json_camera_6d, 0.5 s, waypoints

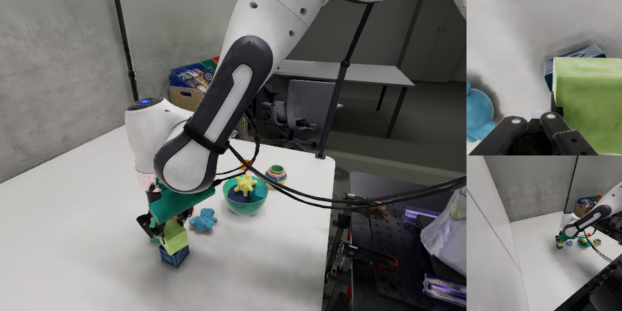R -155 199 603, 1 86 50, -75 34 -56, 48. Camera 571, 0 -86 -50
{"arm": {"position": [-0.155, 0.199, 0.603], "rotation": [0.657, 0.372, -0.656, -0.754, 0.341, -0.562], "gripper": 0.048}}

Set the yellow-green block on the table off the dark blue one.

{"arm": {"position": [-0.140, 0.190, 0.551], "rotation": [0.734, 0.334, -0.591, -0.679, 0.372, -0.633], "gripper": 0.008}}
